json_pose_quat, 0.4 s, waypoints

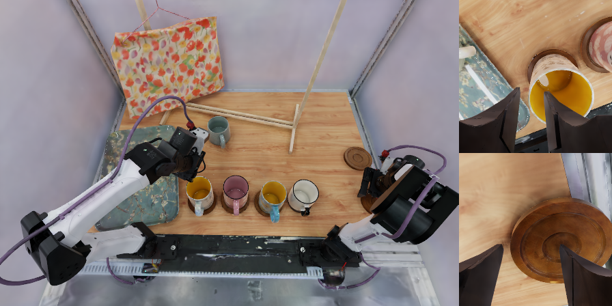R 193 -494 20, 27 -10 -96, -35 -94 0, 64. L 217 154 177, 49 -22 -85, -47 -88 -4, 28. Camera -117 12 856, 51 2 -86, 2 -100 -2
{"right": {"position": [0.193, -0.494, 0.020], "rotation": [0.027, 0.973, -0.178, 0.145], "gripper": 0.064}, "left": {"position": [0.217, 0.154, 0.177], "rotation": [0.048, 0.931, -0.237, 0.273], "gripper": 0.028}}

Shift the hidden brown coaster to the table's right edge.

{"right": {"position": [0.193, -0.492, 0.016], "rotation": [0.023, 0.974, -0.172, 0.149], "gripper": 0.065}, "left": {"position": [0.308, 0.113, 0.194], "rotation": [-0.004, 0.924, -0.043, 0.380], "gripper": 0.033}}
